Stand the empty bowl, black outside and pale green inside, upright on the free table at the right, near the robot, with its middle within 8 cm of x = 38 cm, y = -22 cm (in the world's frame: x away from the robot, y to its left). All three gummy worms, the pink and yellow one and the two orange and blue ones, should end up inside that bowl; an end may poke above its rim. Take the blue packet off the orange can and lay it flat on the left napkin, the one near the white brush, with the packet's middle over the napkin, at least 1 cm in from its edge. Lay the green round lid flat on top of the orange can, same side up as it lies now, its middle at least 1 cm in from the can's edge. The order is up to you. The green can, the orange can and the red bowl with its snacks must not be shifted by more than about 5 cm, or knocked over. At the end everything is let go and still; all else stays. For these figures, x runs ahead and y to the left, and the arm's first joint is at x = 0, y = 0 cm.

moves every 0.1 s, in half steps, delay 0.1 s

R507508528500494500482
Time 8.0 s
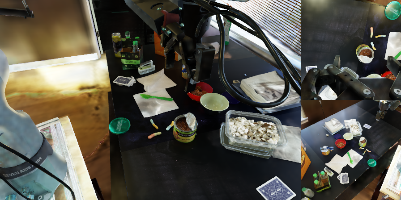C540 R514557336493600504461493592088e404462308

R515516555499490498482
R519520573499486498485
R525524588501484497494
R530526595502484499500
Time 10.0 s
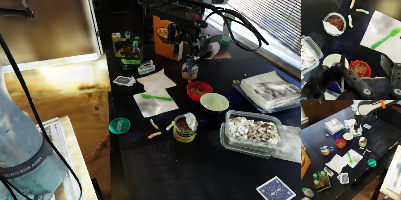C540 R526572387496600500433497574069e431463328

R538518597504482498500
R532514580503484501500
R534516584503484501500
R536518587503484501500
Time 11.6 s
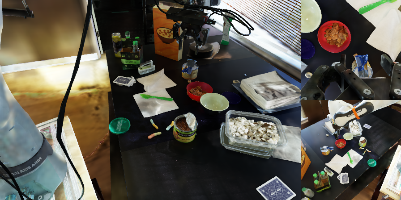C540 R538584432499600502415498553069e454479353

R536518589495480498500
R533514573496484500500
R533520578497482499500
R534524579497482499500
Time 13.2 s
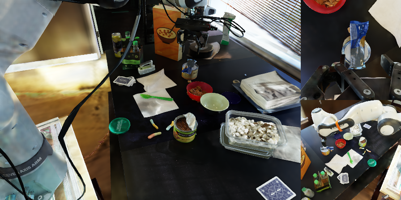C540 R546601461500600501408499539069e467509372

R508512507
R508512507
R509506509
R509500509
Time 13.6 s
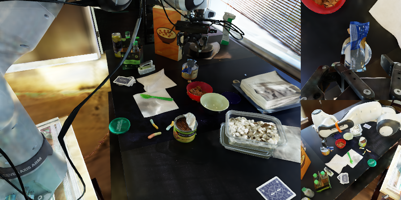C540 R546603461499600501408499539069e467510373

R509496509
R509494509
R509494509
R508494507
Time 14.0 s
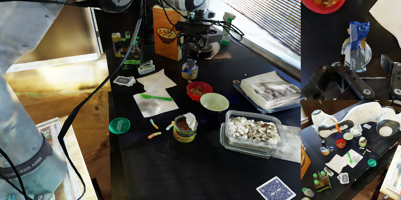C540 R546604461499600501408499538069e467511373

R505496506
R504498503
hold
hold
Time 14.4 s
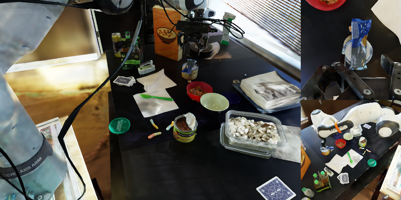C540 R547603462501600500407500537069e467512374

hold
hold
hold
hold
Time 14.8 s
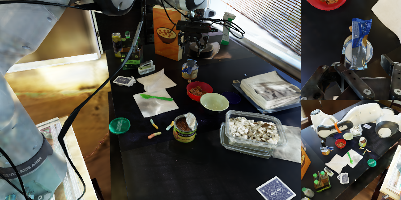C540 R548603462500600500407500537069e468513374

R499528498500504500500
R499552498500506500500
R501562497500508500500
R503566501502508499500
R506558504503510496500
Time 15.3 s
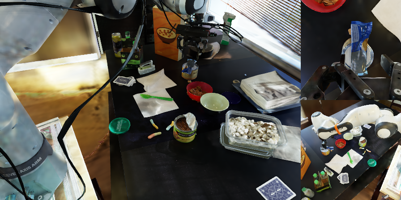C540 R547609461499600499407500537069e468515375

R509546504503508496500
R509534504503508496500
R511526503504508495500
R512522505504508495500
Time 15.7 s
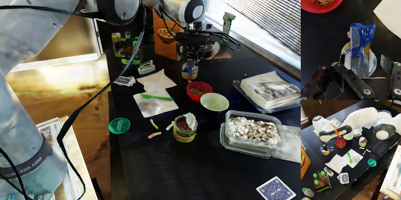C540 R546616461498600498407499538069e469518375

R511520503504508495500
R510522502503508496500
R510516502503508496500
R511514503503508496500
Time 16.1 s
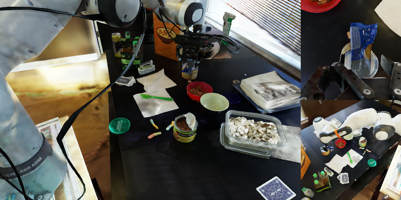C540 R546619461498600498408499539069e469520376

R512512505504506495500
R513508504504506495500
R512506505504506495500
R511504503504506495500
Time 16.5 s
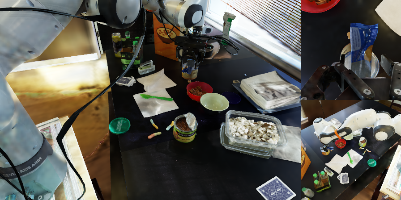C540 R546620461498600499408499539069e469520376

R511504503503506496500
R510504502503506496500
R507504501503506496500
R504504500
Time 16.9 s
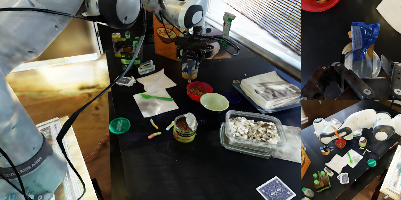C540 R547620462500600499408500540069e469521376

hold
R496500497
R495500498
R495498498
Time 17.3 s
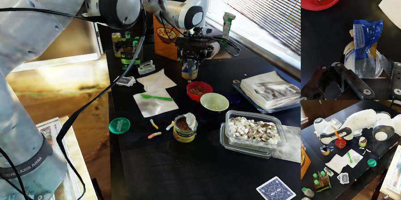C540 R548621462501600500409501541069e469521376

R495498498
R495496498
R495496498
R496494497
R496494497
R496494497500500500463
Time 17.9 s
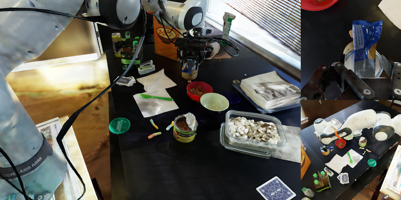C540 R548621462501600500409501541069e469521376

R497494499500500500463
R497496499500500500466
R497498499500500500476
R500500500501500502485
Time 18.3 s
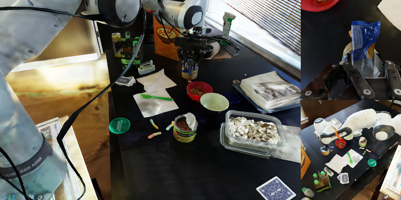C540 R548621462501600500409501541046e469520376

R500502500501500502488
R500502500500500500488
R500502500500500500488
hold
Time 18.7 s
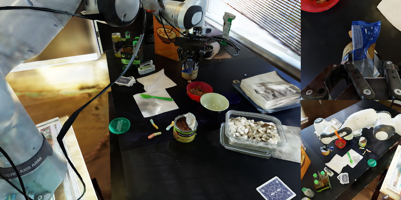C540 R547621462501600500409501542044e469519376

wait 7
R497480499
R493456499500504500490
R485450497
R475448495498506501490
R456460489498506501490
R442472483499506503490
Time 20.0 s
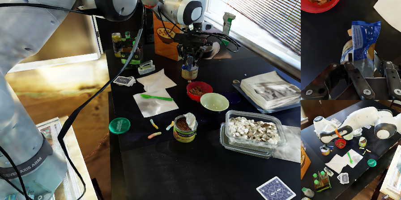C540 R546615462501600501410501544044e467514375

R423488476499508503490
R409498470498510501490
R400504468498510501490
R395504466500510500490
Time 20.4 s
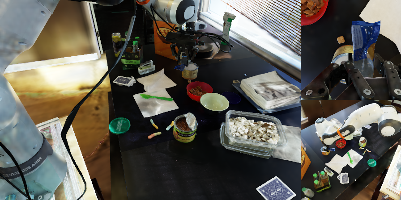C540 R537615460500600500412500547044e464506373

R394502464500510500490
R399500464500510500490
R400502463500510500490
R402506467500510500490
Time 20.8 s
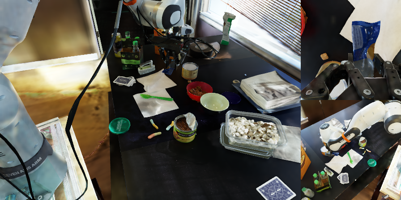C540 R522619456500600500414500551044e458497372

R410508469500510500490
R425522476501508497490
R441530481
R458530488
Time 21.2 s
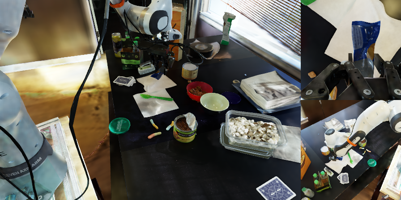C540 R508623452500600500417500556044e453492370

R477532494
R489526501
R498524505
R503524510
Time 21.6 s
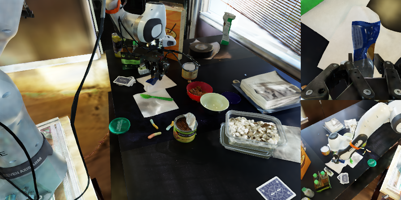C540 R504628449500600500417500556044e452491371

R503524514
R504526516
R505526518
R505526518
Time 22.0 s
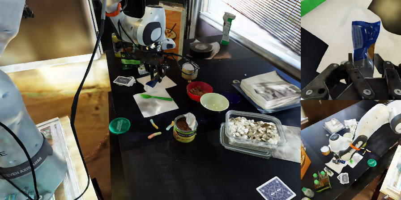C540 R503631449500600500417500556044e452492371

R505524518
R506518520
R506512520
R506506521
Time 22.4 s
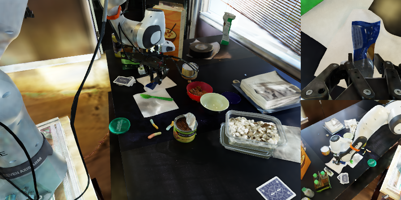C540 R503634448500600500417500556044e453493372

R508504521
R508504521
R508504521
R507504519
R508504516
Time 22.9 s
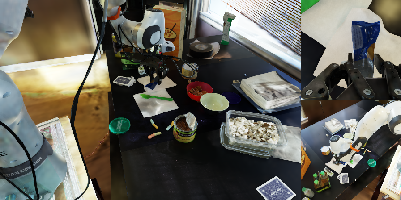C540 R503634449500600500417500556044e453494372

R508504512
R507504505
R504502500
hold
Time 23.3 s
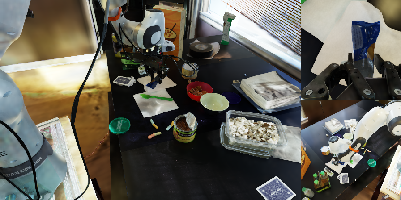C540 R504635451501600501417500556044e453495374

R501498497
R498496496
R498496496
R498498496
R498498496
R498498496
R498498496
R498498496
R498496496
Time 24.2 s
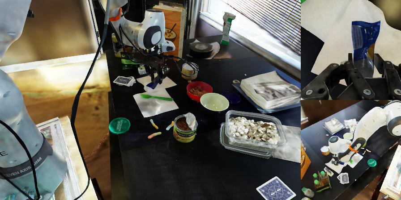C540 R504635451501600500417501556044e453495374

R499496498
R499496498
hold
R499496498501500502540
R499496498501500502540
R499464498501516502540
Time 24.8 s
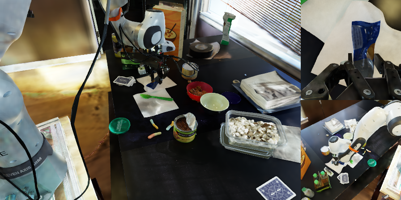C540 R504635451501600500417501556049e453495373

R496434497501530502534
R490418489501536502525
R483416480501538502517
R468434460501538502508
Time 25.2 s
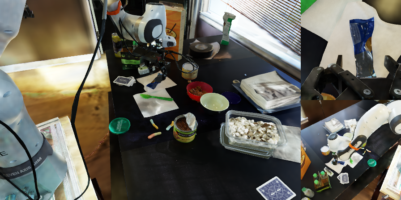C540 R506625451501600500426501568088e451491371

R453454443501538502500
R440476423499540503500
R432488411501544502500
R443494423503536501500
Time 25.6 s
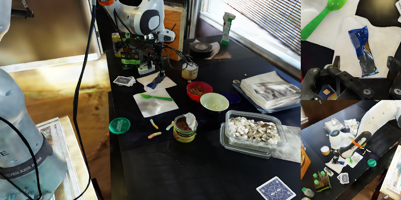C540 R502620444501600498439502579088e447484367

R443496423504538500500
R442496422506540499500
R451496435506534499500
R448494428506536499500
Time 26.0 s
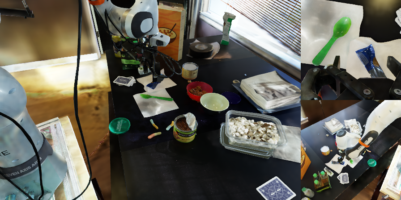C540 R494619432500600497457503590088e442478361

R444492425506540499500
R451494435508534498500
R447494431508536498500
R444492425508540498500
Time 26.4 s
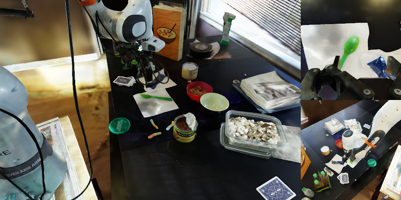C540 R489619424500600497471503596088e438474357

R452494437506534499500
R449492432506538499500
R447492426508542498500
R455492438508534498500
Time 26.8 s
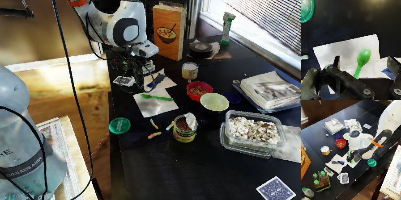C540 R483619414499600496489503599088e435470351

R449492432508536498500
R447490426508540498500
R455492438507534496500
R452490432507534496500
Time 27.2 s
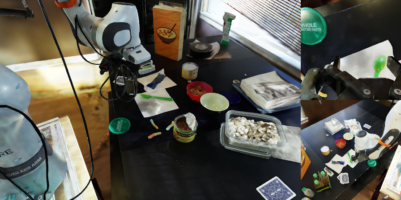C540 R476619403499600497510503599088e431467344

R449490427507538496500
R456492440505532497500
R452492432507534496500
R448492430507538496500
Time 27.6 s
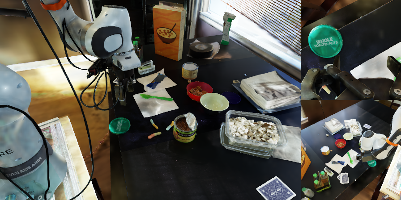C540 R471619395499600497526504597088e428464338

R456492440507532496500
R456498440508532498500
R459500442508532498500
R465504444508532498500
